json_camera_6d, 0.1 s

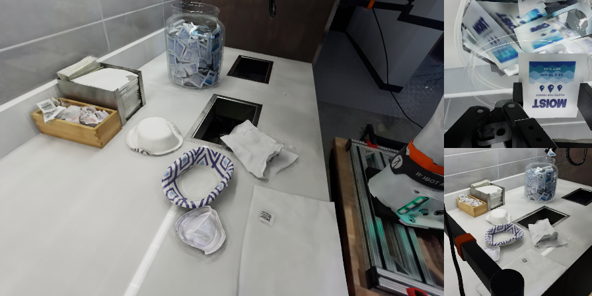R -21 -488 655, -56 42 71, -43 58 -69, 50. Camera 396, 10 -74 -67
{"arm": {"position": [-0.021, -0.488, 0.655], "rotation": [0.703, 0.697, 0.142, -0.434, 0.578, -0.691], "gripper": 0.050}}

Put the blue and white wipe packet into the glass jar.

{"arm": {"position": [-0.086, -0.497, 0.697], "rotation": [0.696, 0.706, 0.130, -0.452, 0.571, -0.685], "gripper": 0.040}}
